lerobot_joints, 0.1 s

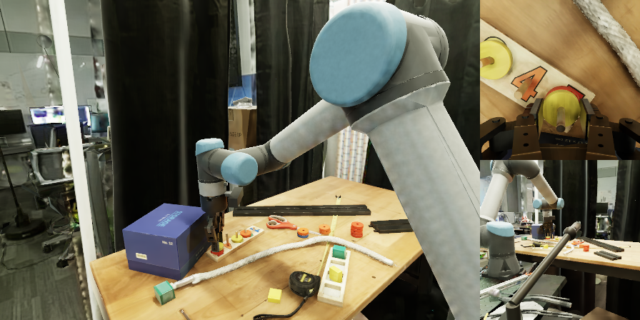R joints -187 -60 93 -122 -90 138, 651 60 45, 0 0 -100, -58 82 0, 33. Camera 79 500 466, 70 -67 -24, -70 -71 -5
{"j1.pos": -186.5, "j2.pos": -60.1, "j3.pos": 92.9, "j4.pos": -122.4, "j5.pos": -89.9, "j6.pos": 138.2, "grip.pos": 39}

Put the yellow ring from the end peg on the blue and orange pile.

{"j1.pos": -186.5, "j2.pos": -62.4, "j3.pos": 90.8, "j4.pos": -118.2, "j5.pos": -89.9, "j6.pos": 138.2, "grip.pos": 18}
